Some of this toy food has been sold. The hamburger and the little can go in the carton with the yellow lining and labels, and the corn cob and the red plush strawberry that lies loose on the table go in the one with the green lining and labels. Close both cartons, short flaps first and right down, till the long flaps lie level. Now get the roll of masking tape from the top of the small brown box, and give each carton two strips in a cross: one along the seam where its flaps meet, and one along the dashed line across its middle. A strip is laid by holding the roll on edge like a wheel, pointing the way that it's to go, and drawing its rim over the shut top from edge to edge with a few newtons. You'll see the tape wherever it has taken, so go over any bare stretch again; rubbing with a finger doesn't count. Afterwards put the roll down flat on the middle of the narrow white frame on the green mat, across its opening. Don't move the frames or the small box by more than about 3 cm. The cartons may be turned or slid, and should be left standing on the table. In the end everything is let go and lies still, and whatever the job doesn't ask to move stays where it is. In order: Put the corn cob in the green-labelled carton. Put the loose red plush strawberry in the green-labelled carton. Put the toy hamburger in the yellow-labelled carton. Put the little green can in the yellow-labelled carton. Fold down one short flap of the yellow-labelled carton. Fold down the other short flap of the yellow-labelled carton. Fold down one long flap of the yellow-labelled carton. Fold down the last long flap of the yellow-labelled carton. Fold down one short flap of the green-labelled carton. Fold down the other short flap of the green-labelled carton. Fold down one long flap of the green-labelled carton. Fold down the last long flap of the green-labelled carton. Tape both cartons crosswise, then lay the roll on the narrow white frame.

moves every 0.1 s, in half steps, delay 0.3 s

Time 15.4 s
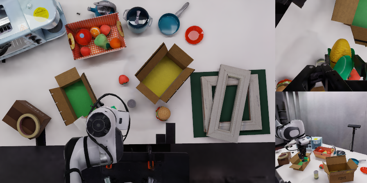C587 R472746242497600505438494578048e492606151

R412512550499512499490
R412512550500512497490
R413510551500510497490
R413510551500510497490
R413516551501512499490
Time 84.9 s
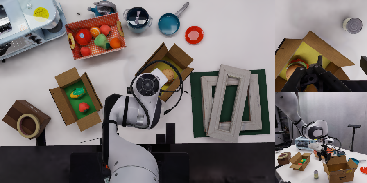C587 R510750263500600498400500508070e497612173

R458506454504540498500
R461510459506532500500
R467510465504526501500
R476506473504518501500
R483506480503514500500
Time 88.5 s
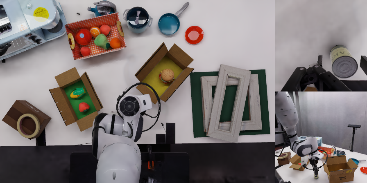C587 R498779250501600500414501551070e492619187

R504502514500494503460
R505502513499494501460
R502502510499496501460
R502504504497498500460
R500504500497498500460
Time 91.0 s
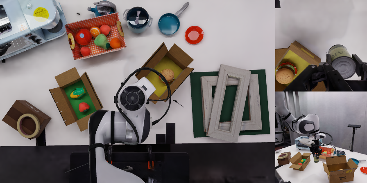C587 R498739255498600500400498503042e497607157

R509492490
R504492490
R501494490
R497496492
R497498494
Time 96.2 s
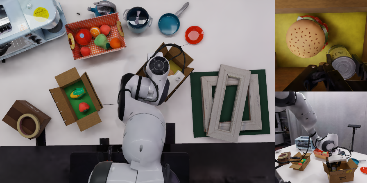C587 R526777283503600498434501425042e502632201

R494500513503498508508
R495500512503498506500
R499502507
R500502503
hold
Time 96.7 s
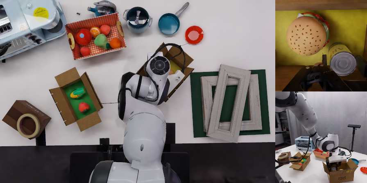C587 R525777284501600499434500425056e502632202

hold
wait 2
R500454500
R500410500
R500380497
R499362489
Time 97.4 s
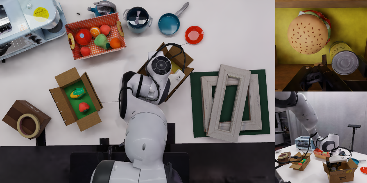C587 R525777285500600500434500425056e503632201

R502394480
R504432474
R507470469494500497500
R507492466493500496500
R507498466493500496500
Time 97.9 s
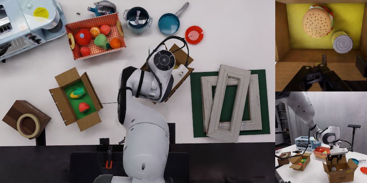C587 R524760289499600503434501424056e502626195

R507496469493500496500
R506492476494502497500
R502490483
R498490490
R497492494
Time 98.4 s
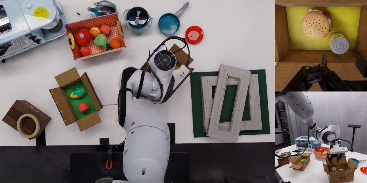C587 R525760287499600501435500424056e502624193

R496496499
hold
R500504503
R500504503
R503504503
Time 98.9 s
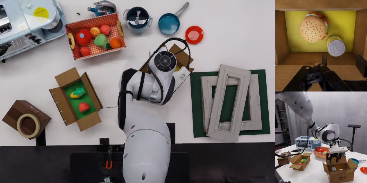C587 R525758285500600500434500425056e502623192

R502504504
R502504504
R500504503
R500504503
R500504503
R500504503
R500504503
R502502504
R500502506
R500500506
R500500506
R500500506
R524492524501498499460
R546482542501498499460
R566476555500498500460
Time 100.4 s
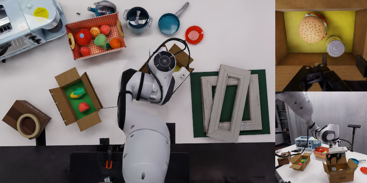C587 R525758284500600499434499425056e502623192

R578474560499498501460
R582474561499496501467
R581476563499496501477
R578478563497496503487
R577478564497496503500
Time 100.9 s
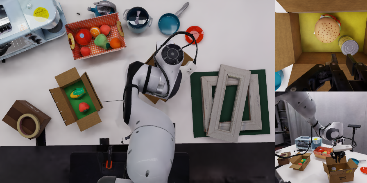C587 R533754291501600501433501426018e504625194

R575478566497496503500
R576482569497494503500
R576484571499494504500
R574488573499496504500
R573502577499496504500
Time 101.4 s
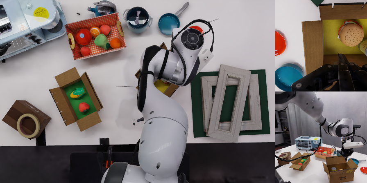C587 R549748303502600501433502426000e510633201

R569514582499496504500
R560522579500496506500
R538550559500496506500
R517574537502496507500
R502580521502496507500
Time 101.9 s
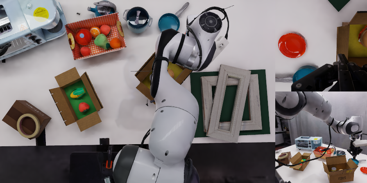C587 R562747314503600499433502426000e515644208

R496574513503496508500
R477538493505496507500
R462504471506496508500
R444480449506496508500
R428474427505498507500
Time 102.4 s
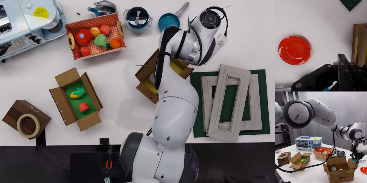C587 R564760317503600497433500425000e518654213

R419474410503498506500
R414478401502498507500
R422506405502500507500
R433532413
R451540434
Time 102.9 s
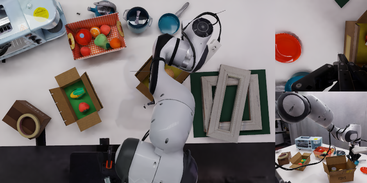C587 R556761310502600499435501424000e515646210

R468538452
R479524470
R485514481
R487512485
R487516485
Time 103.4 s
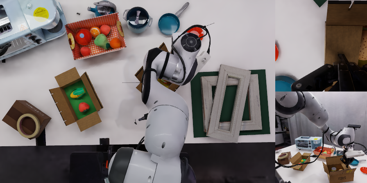C587 R549767301501600499435500424000e512640206

R478476477
R470436467
R472436469
R475444472
R479462470
R482482473
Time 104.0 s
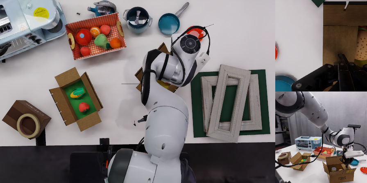C587 R548765300501600500435501424000e512639205

R483490474
R485492478
R486490482
R492488488
R498490493
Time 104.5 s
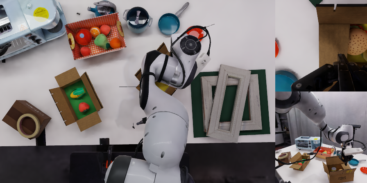C587 R546761298501600500435500424000e511634202

R503496497
hold
R501504501
R500504503
R499504504
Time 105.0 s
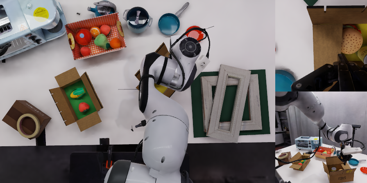C587 R545759296500600500434500425000e511632200

R500504506
R502504504
R502504504
R502504504
R502504504
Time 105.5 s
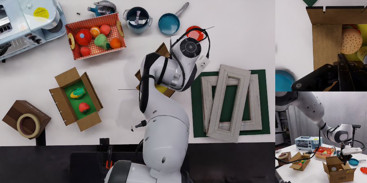C587 R545759296499600500434500425000e511632200

R502504504
R502502504
R503502506
R503500506
R503500506
R503500506
R484492482
R464482459
R446474437
R434466418
R428458407
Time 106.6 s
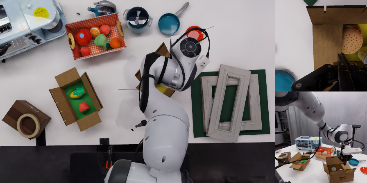C587 R545759296499600500434500425000e511632200

R427456402
R427456399
R428458397504502496500
R431460397504502496500
R431462397504502496500
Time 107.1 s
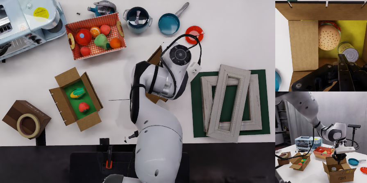C587 R534756287498600498435498424000e507625193

R430464399506502497500
R430466399506502497500
R430476399506502497500
R431488400506502497500
R439498407507502498500
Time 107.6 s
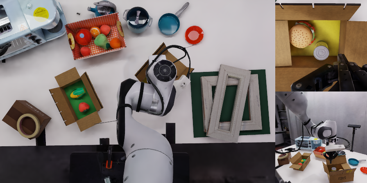C587 R522751273499600497435498424000e502616181

R445506415507502498500
R467532438507502498500
R484558461
R497570476
R501574487
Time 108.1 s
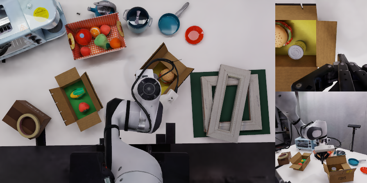C587 R511750260499600498435498424000e499611171

R520546513
R539518538
R555492558
R567484572
R573488574
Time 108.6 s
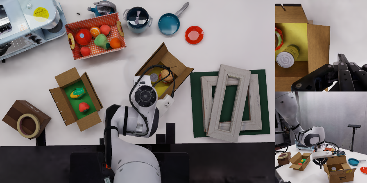C587 R511761258500600499435499424000e500613176

R572496573
R563526565
R554554557
R537556539
R521554524
